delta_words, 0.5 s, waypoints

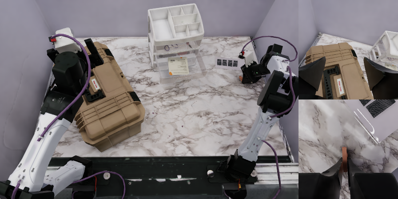R 491 935 634, -33 86 39, 76 0 65, 8. L -232 568 504, -17 8 98, 97 -19 19, 87. Camera 952, 0 87 49, 100 0 0

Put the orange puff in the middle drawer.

R left 18 up 60 near 18 tipnear 2 tipleft 1 close 8 L right 0 tipaway 0
